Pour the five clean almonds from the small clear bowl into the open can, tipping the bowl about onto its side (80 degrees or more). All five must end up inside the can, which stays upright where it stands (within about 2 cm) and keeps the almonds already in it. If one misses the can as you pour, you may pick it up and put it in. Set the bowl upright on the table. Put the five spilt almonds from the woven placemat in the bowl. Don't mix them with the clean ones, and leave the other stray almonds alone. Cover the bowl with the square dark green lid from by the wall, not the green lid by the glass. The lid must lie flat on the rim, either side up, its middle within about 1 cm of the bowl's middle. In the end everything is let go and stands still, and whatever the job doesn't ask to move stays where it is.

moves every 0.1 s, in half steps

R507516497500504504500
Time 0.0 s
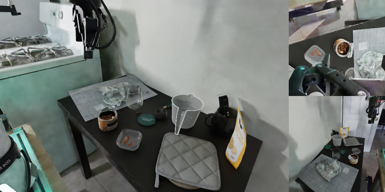C533 R454536353478596516453475585089e371466274

R515532494497508508500
R537574485493518520488
R558610479490528528488
R576642474485536538482
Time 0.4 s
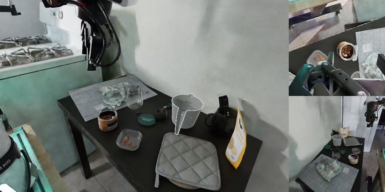C533 R457543351473595515459474587076e374463277

R584658473483542543491
R586666474482544546483
R592666476480544547491
R598662476480544547484
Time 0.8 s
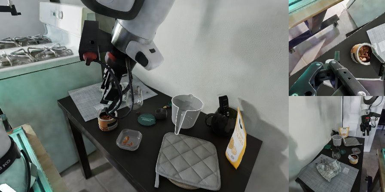C533 R467569346454587516487476596056e400454295

R602662476480542547491
R601656477481538544486
R599652477484534541492
R587632480486528536490
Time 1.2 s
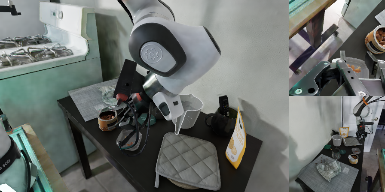C533 R479591342441578519511484598040e429458315

R573610483491524532495
R555574491494516524495
R542544496499512518500
R529516501501506513500
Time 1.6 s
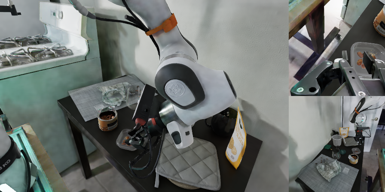C533 R485605339434573521521492597034e447468325

R519498505503504507500
R514488507504502505500
R507486508506502504500
R505486507506502504500
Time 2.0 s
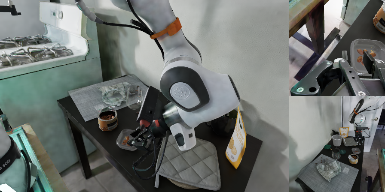C533 R487606339433572521522492597034e449470326

R504488505504502505500
R503490503
R503494503
hold
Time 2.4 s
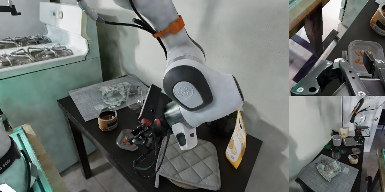C533 R487604340433570523523491597034e449470325

hold
hold
hold
hold
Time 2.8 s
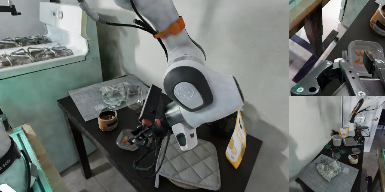C533 R487604340432570523523491597034e450471326

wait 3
R491514504499502498500
R481528507
R468556513499506498500
R458580515499506498500
R461592511499504496500
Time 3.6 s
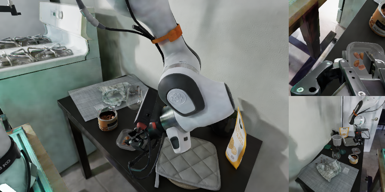C533 R484610343432569525525490596034e451472327

R467592509
R478574505
R487556501
R495534498498502494500
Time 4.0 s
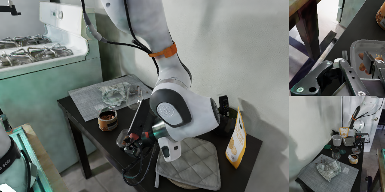C533 R480620344431568525525491596034e455477330

R500520496498502494500
R502512495500502494500
R505508496500500494500
R504508494500500494466
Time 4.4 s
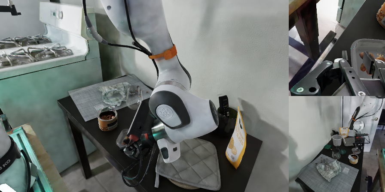C533 R480621344431568525526490596032e455477330

R502508495498500494466
R500506496498500494471
R497504497499500496481
R495502498499500498491
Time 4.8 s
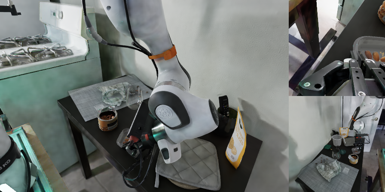C533 R480622344433570525525490596007e455477330

R496500500499500498493
R496500500499500498493
R496500500499500498493
R496500500
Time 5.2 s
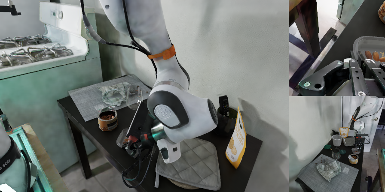C533 R480622344433570525526490596007e455477330

hold
hold
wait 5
R500480500
R500458500
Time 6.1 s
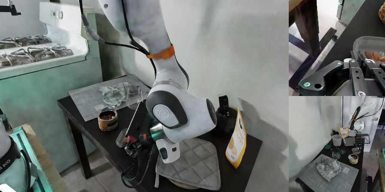C533 R480622344434571525526490596007e453475330

R490410506488494492493
R480364510474488484493
R463346519456478472493
R447346530444472462493
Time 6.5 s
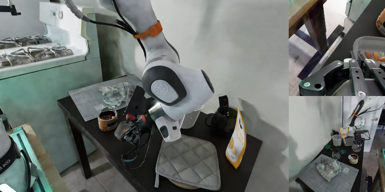C533 R478608346438578510517501599007e442467327

R437376536436476454493
R434404535434482449493
R440436533436490448493
R451456528438496447493
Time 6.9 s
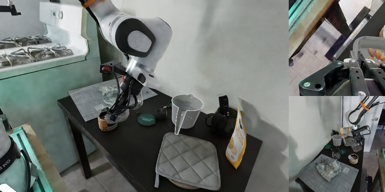C533 R470595353455587480509526596007e423456320

R465468525443500450493
R475474523446502453493
R488480513457504463493
R495480504465504473493
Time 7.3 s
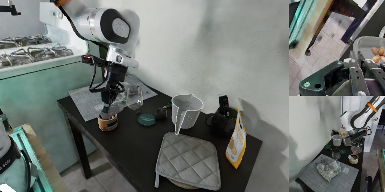C533 R462593360478588457516547587007e417455321

R507480491474506484493
R515482483481506490493
R519484482485504495493
R519484484486504497493
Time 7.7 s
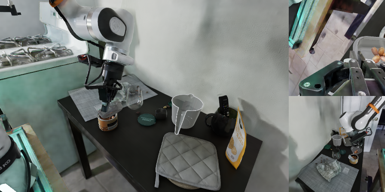C533 R461592361481587454519549585007e416455321

R517484484486502497493
R517484484487502499493
R514486488488502498493
R512492493493502499493
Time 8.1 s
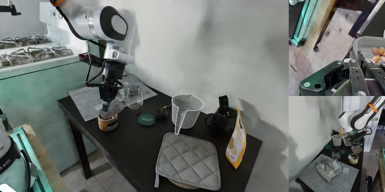C533 R463591359482585450520553583007e416455322

R509496494
R503500497
hold
hold
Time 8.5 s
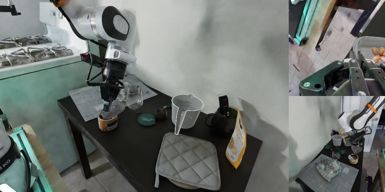C533 R463591359482584449521554582007e417456323

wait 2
R496498506493500494493
R492496512484500487493
R483494526468500474493
R475494540455498464493
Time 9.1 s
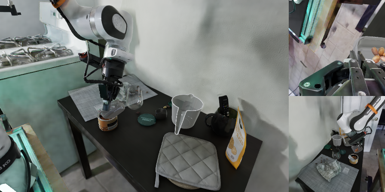C533 R463589359487580442526559576007e417456326

R468496549449498458493
R467500552445498455493
R472504548447498459493
R477508546450498462493
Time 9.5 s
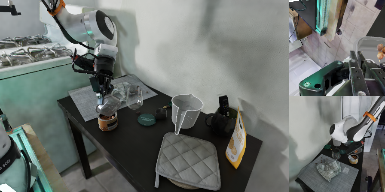C533 R457587364504563423540570559007e417461339

R482510542456500466493
R485512538461500468493
R484512535463500472493
R483512533465500473493
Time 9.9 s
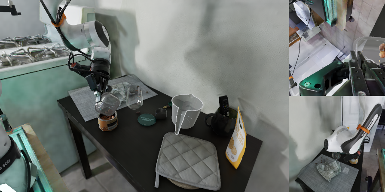C533 R455588368513545412553573544007e418469353

R481512533466500475493
R481514533466500475493
R482514531472498479493
R485514528476498484493
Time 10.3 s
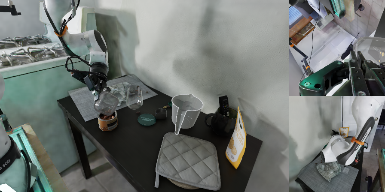C533 R453588372518528406562571533007e417478364

R491512521485498491493
R495508515492500497493
R497506510
R496502506
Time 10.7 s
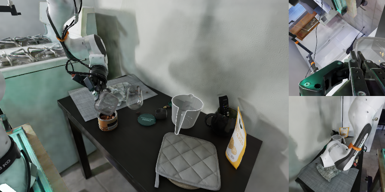C533 R452589373519523405565570530007e417482368

R495502504
R494504502
R494504502
R494504500
R494504500
R496502500
